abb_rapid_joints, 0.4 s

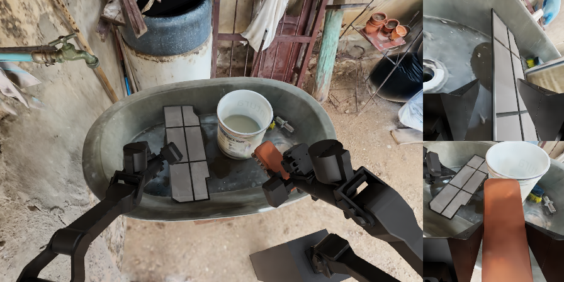R joints 19 47 51 -48 1 1, 241 -233 215, 68 20 -70, 29 -96 0, 50. L joints -27 112 62 15 10 -40, 446 46 75, 64 -52 -57, -11 -79 60, 56. Camera 74 3 767, 47 -15 -87, -30 -95 0
T_ROB_R: MoveAbsJ [18.5,47.3,51.1,-48.4,1.1,1.3], vmax, fine, tool0;
T_ROB_R: g_MoveTo 50.3;
T_ROB_L: MoveAbsJ [-27.2,112.1,62.1,14.9,9.6,-40.3], vmax, fine, tool0;
T_ROB_L: g_MoveTo 56.0;

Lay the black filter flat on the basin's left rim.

T_ROB_R: g_MoveTo 16.3;
T_ROB_L: MoveAbsJ [-29.5,116.3,61.7,19.6,7.6,-41.9], vmax, fine, tool0;
T_ROB_L: g_MoveTo 54.8;
